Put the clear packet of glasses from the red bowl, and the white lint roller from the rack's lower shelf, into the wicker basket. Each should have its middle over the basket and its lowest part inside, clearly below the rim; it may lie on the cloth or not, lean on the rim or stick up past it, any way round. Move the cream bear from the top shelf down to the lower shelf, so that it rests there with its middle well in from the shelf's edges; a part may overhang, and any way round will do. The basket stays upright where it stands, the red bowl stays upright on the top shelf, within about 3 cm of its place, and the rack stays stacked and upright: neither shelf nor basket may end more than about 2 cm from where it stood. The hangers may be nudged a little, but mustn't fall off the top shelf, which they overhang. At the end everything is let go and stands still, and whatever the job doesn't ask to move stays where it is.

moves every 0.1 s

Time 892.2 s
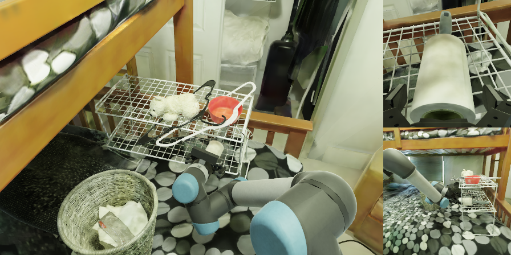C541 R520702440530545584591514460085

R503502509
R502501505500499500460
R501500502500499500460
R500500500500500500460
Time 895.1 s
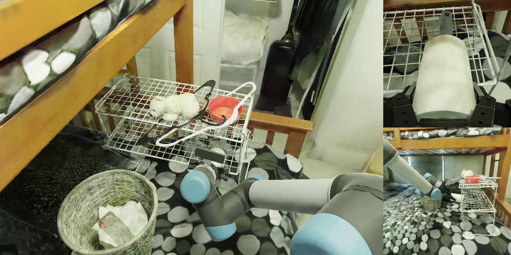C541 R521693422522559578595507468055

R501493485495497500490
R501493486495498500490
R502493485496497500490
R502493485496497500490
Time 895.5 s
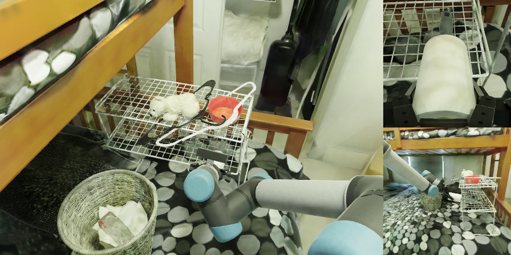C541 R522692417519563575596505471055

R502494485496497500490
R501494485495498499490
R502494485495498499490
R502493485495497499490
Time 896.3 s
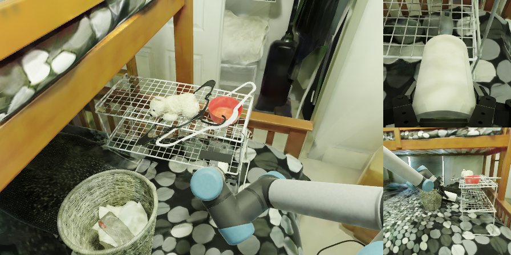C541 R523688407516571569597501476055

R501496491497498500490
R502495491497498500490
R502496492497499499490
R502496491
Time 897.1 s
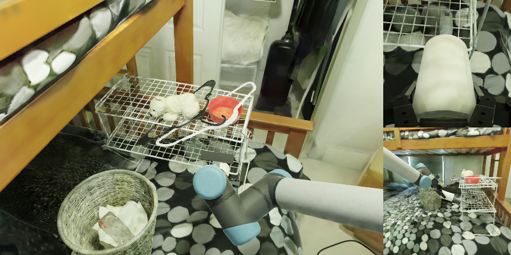C541 R524687401515575564598498479055

R501496494498498500490
R501497494
R501497495498499500490
R501498497
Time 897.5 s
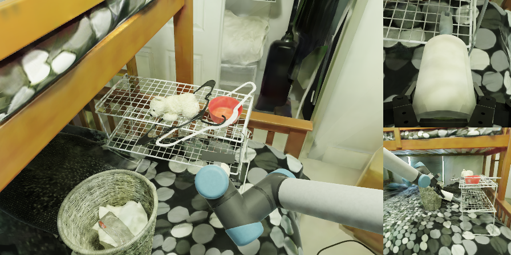C541 R524686399514577562598497481055

R500498497
R500498497
R501497497499499500490
R501497497
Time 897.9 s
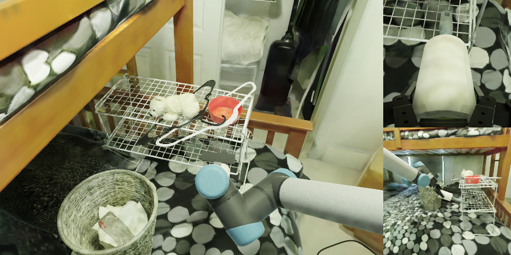C541 R524686398514578562598497482055

R501497497
R501498497
R501498497499500500490
R501498497
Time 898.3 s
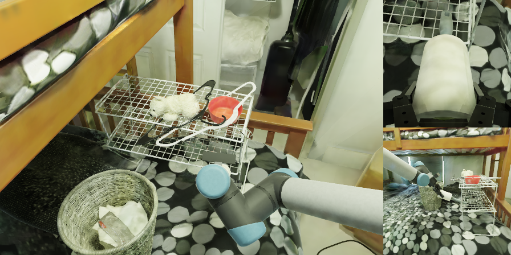C541 R525685396514578561598496482055

R500498497
R500498498499500500490
R500498498
R500497498
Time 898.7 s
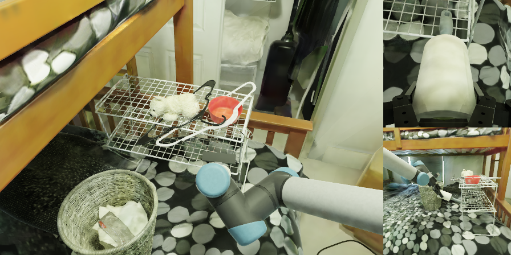C541 R525685396514579560598496482055

R500497498500499500490
R501497498
R501498498
R501498498
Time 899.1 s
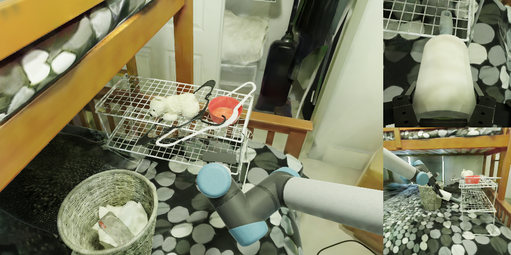C541 R525685395514579560598495483055

hold
hold
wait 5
R490495499498497500490
R463481494496488500490
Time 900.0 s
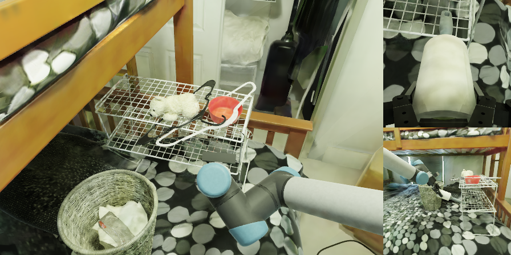C541 R525684394514579559599495484055

R428460484493476500490
R400440469492465500490
R388425451492459499490
R392419436493457499490
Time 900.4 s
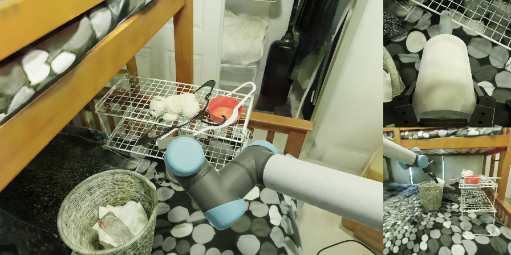C541 R488660381489585551596495529055

R407421428494460500490
R429434434495466501490
R456457453497478501490
R481482479499490500490
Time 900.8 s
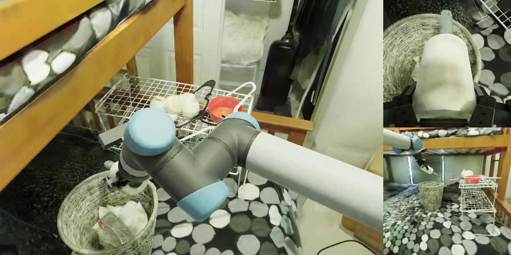C541 R465638360470587539578499563055

R495497495
R498502501
R498502501
R498502501
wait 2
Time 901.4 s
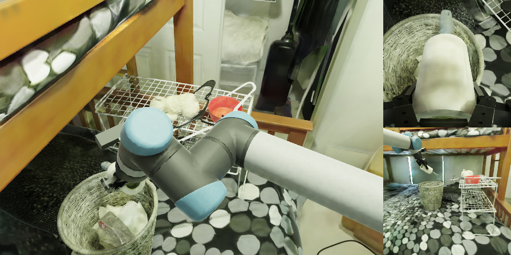C541 R464638359470587538577498563055

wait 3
R499506500499498499490
R498511501498497498490
R497515501497496498490
R497516502497497498490
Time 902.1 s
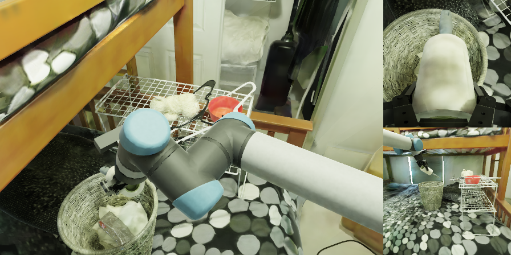C541 R463641359471589535575499566055

R498517502497497498490
R498517502497497498490
R498517502498496498490
R498517502498496497490
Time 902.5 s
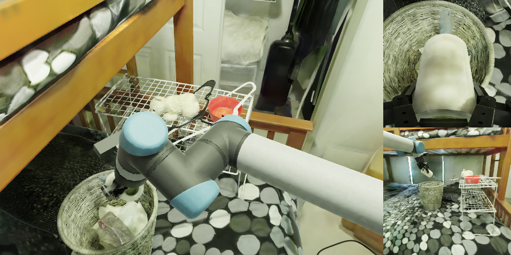C541 R462647360471591531572499570055

R498518502498497497490
R498517502497497497490
R498517502497497498490
R498517502497496498490
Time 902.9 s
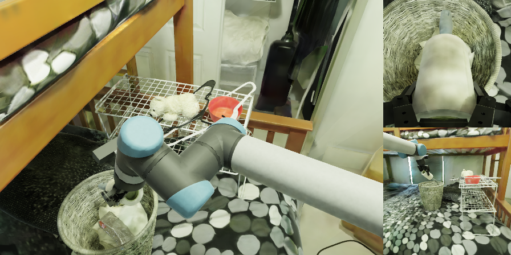C541 R461653360473592527568499573055

R498517502497497498490
R498517503498497498490
R498517503498497497490
R498517503498496498490
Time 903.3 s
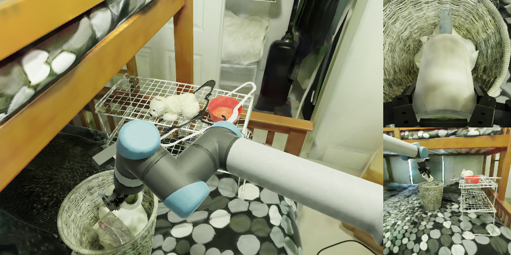C541 R460658361474594524566499575055

R498517502497496497490
R498516502498497498490
R498516502498497497490
R498516502498497498490
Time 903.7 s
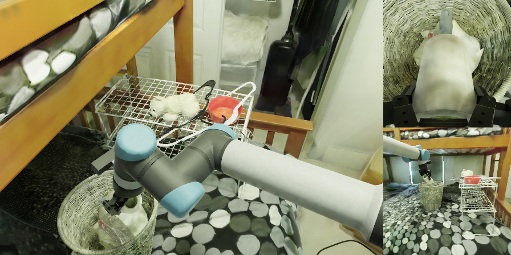C541 R459664361476595520562499578055

R498517502498497498490
R498517502498497498490
R498517502498497498490
R498517502498497497490
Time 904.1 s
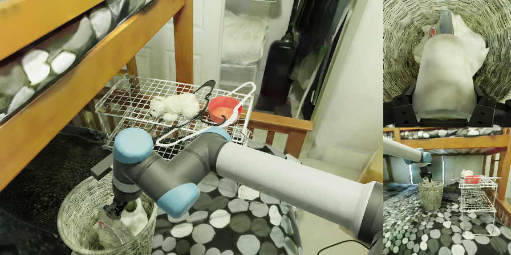C541 R458670361478596516558500581055

R498516502498497498490
R498516502498497497490
R498516502498497498490
R498517502498497498490
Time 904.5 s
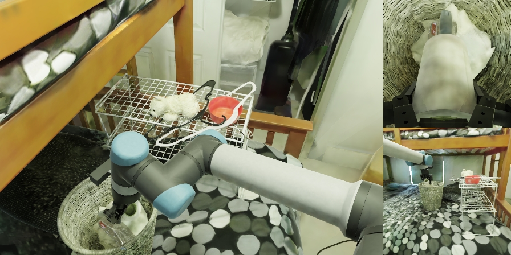C541 R457676362481597513555500584055

R499517502498497498490
R499517502499498498490
R499517502499498498490
R499518501499498498490
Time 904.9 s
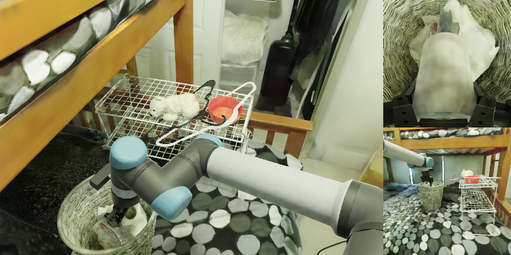C541 R456681362482598511552500585055

R499519500498498497490
R500519501498498497490
R500518501498498498490
R500518500
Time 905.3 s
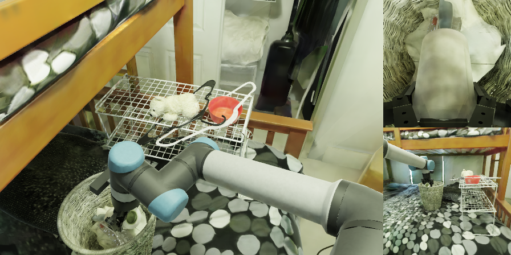C541 R455687363484598509550500587055

R500516500
R501514500
R501509500500499499518
R502507500500499499518
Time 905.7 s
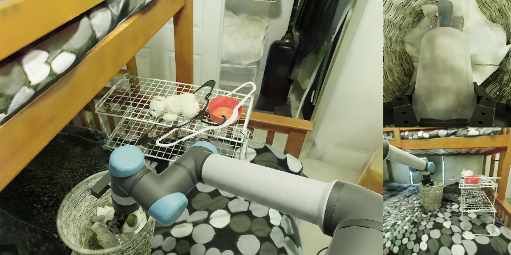C541 R455690363484598509549500587058

R502505500499500499518
R501504499499501499513
R501503500
R501502500
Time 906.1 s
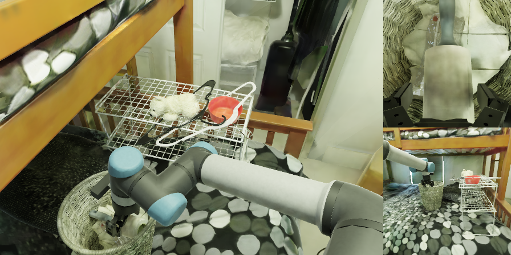C541 R455691363485598509549500587073

hold
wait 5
R500483500
R500466500
R500454501
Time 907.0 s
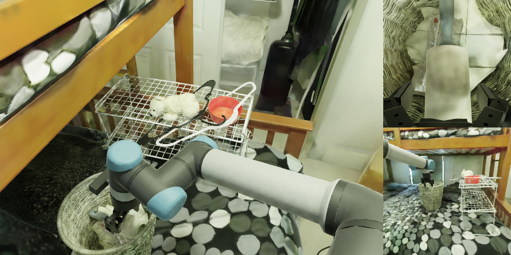C541 R455687363486599508550500587073

R500453501
R507453509502497504500
R513453517504495507500
R521452527505492511512
